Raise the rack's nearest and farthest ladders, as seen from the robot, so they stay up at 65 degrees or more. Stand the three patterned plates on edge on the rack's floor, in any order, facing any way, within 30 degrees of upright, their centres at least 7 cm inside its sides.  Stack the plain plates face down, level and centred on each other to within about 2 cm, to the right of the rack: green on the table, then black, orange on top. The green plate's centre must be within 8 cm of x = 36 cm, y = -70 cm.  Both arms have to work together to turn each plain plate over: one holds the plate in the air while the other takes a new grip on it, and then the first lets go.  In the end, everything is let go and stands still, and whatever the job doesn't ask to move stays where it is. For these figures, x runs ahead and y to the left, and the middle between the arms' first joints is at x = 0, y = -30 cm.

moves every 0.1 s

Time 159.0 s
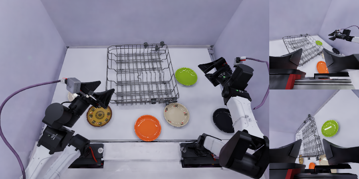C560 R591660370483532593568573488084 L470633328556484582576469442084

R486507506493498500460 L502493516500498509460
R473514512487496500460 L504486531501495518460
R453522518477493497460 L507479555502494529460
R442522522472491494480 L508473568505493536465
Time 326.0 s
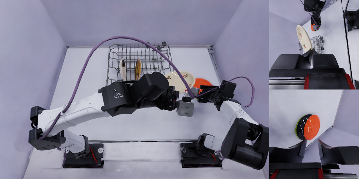C560 R606698359485571569506431572046 L533631321577551538501559419005

R503494516497504501500 L459512570458459491495
R504489511500503501500 L462513565460462487495
R504488506501503501500 L463507562463464482496
R504489505 L463501562467465479496
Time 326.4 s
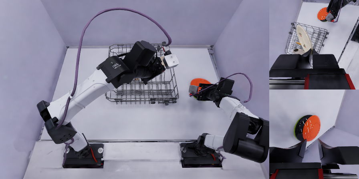C560 R606699362486573567507433574046 L520637348563559550545525414005

R503489505 L463500561469466476496
R503489505 L464501560471467475496
R503490505 L467505559472468474496
R502493503 L471507559474468473496
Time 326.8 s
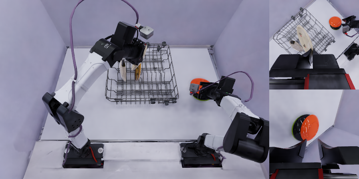C560 R607696363487572568508432573046 L506641371554561557577490437005

R501497500 L484513553478472474496
L496517548482476476496
L506517539487481479496
L511516532491486482496
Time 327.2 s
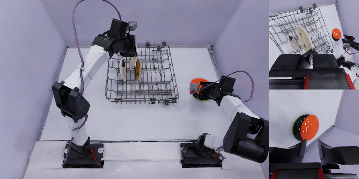C560 R607696363486572568509433573046 L501652387549564559587465466005

L510514523496490486496
L507516516499494489496
L500528506497496495496
L496535500495498500496
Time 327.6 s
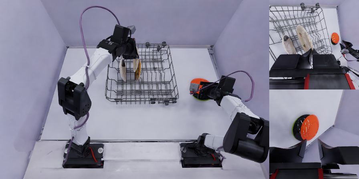C560 R607696363486572568509433573046 L503662391548564559587457476005

L496521498497499500496
L498505499
L499495501
L499492501
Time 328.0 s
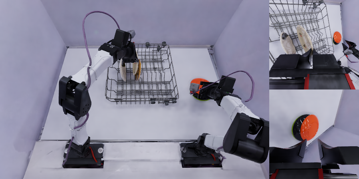C560 R607696363486572568509432573046 L503667391548566558587457477005

L498494500
L498494499
L498495499
L498495499
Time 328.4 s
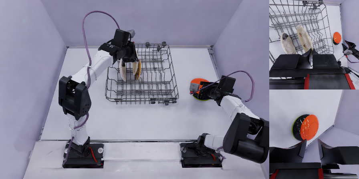C560 R607696363486572568509432573046 L503666391548566558587457478005

L499495498
L500495498
L500495498
L500496498
L500496498
L500496498
L500496498
L500496498
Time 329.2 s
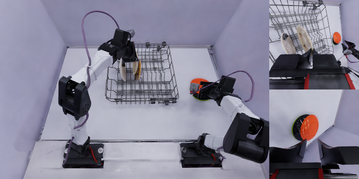C560 R607696363486572568509432573046 L503666391548565559587456477005

L500497498
hold
hold
L500502499
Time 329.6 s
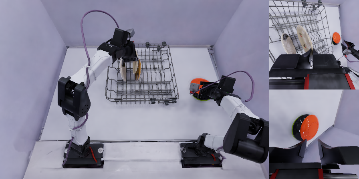C560 R607696363486572568509432573046 L502665391548565559587456477005

L500502499
L500502499
L500502499
L500502500
L500502500
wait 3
R505497511496507506484 L499508500494502499496
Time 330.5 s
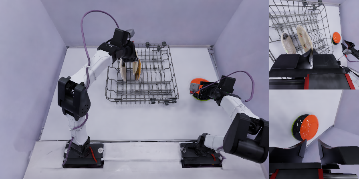C560 R607696363487572568509432573044 L502665391548565558587456477005

R510493522492515512484 L498515498489504498496
R516490536486526519489 L500511508492503496496
R518495539480534525500 L502507519497502496496
R515505536475542529500 L505515520500501496496
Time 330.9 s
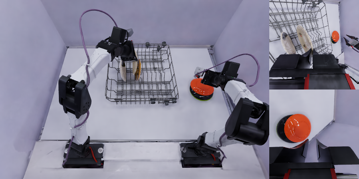C560 R613688378490574567533439572030 L501666392551567554585452478005

R511513532472547531500 L507523516502501497496
R506520526470551531500 L505525512503502498496
R503524522469554530500 L502528510504502499496
R499529515470557528500 L498527508503501499496
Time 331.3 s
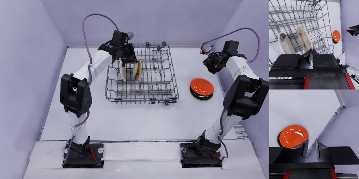C560 R618688396495583556575467557030 L502673393553566553584452477005

R496533511470558526500 L495526509503500499496
R492539503470558523500 L490529509503497502496
R489541499471558520500 L488531510503495506495
R488547492474550515500 L493527508502496508496
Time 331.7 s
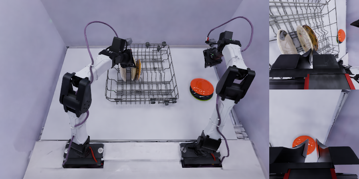C560 R619695405499591542598491520030 L500682392551568552585453478005

R487550487477541511500 L498522506501497509496
R489546482482528506500 L503515506500498507496
R493539484487517503500 L505513505499499506495
R496525487491510501500 L504512505499499505496
